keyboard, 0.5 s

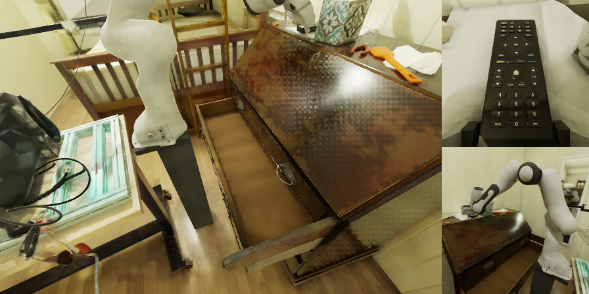R 350 233 963, 50 86 7, 13 0 -99, 59. Camera 772, -6 70 71, 100 9 0

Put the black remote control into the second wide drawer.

> d2 f1 w1 x45
